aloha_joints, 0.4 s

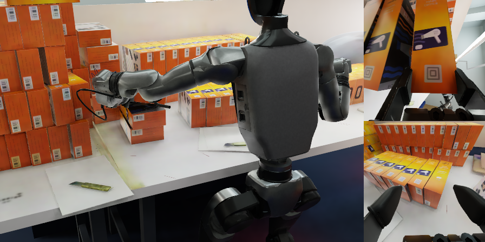R joints -3 -24 -62 -37 6 57 77, 229 -285 185, 90 33 -28, 33 -94 -6, 82. L joints -39 69 1 57 -74 81 -59, 304 272 167, 67 -70 -24, 8 -26 96, 48. Camera -752 578 538, 84 -37 -40, -40 -92 0
[-0.675, 1.203, 0.020, 0.989, -1.291, 1.408, -1.025, 0.59, -0.049, -0.419, -1.075, -0.640, 0.104, 0.997, 1.352, 1.00]

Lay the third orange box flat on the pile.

[-0.698, 1.194, 0.187, 0.930, -1.466, 1.538, -0.481, 1.00, -0.049, -0.419, -1.075, -0.640, 0.104, 0.997, 1.352, 1.00]
